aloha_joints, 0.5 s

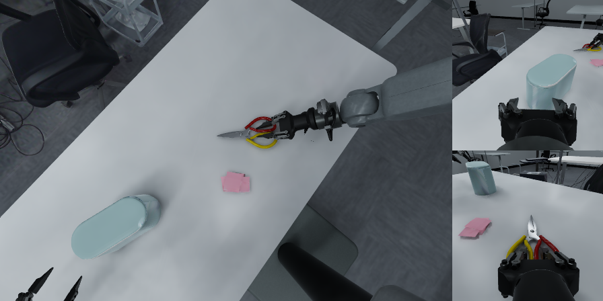R joints 25 28 -118 89 79 27 -8, 505 -245 13, 58 59 -57, 71 -70 0, 30. L joints -12 -49 85 -10 -84 -22 82, 629 418 126, 36 -74 -57, -90 -44 0, 81. Camera 444 -1 755, 14 -16 -98, -75 -66 0
[-0.205, -0.855, 1.480, -0.181, -1.470, -0.388, 1.431, 0.90, 0.441, 0.484, -2.051, 1.553, 1.380, 0.463, -0.147, 0.33]

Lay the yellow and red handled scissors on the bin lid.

[-0.205, -0.855, 1.479, -0.181, -1.470, -0.388, 1.431, 0.90, 0.794, 0.246, -2.082, 1.777, 1.304, 0.175, -0.232, 0.00]
